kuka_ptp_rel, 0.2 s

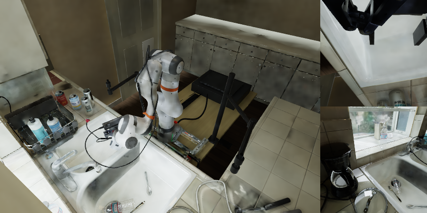R joints -3 -12 6 -153 -62 105 -34, 336 -196 63, -18 -86 -47, 97 -23 6, 62. Camera 741 616 1001, -56 -51 -66, -67 74 0

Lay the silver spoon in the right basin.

PTP_REL {A1 1.50, A2 -0.01, A3 1.09, A4 0.72, A5 3.52, A6 -0.63, A7 0.38}
GRIP(61.8)
